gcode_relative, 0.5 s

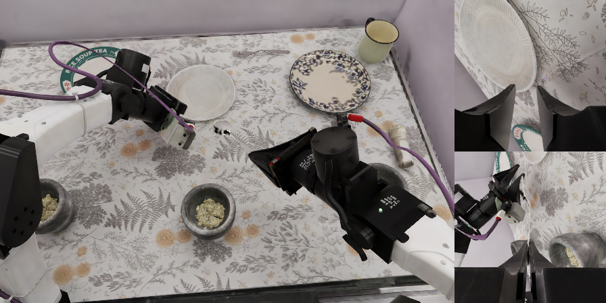R 280 -61 192, 72 48 -50, -32 -41 -85, 2. L 464 132 66, 34 -51 -79, -66 47 -59, 28. Camera -11 -11 746, 47 1 -88, 2 -100 0

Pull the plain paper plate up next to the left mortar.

T1 G91 G1 X-0.1 Y-0.6 Z1.7 A1.8 B1.8 C-1.5 S0.0
T2 G91 G1 X0.0 Y0.1 Z0.8 A-0.1 B-0.1 C-0.1 S28.7
